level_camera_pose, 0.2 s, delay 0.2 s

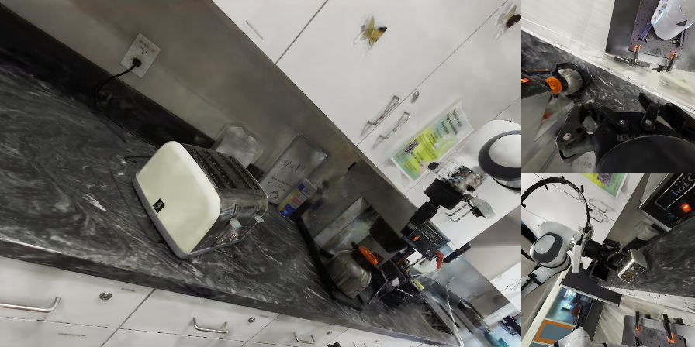R 567 43 592, 18 98 1, -70 14 -70, 88. Camera 413, 24 27 93, 75 -66 0
R642511398518598501430514430088

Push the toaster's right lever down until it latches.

R630515398513599503431511428045
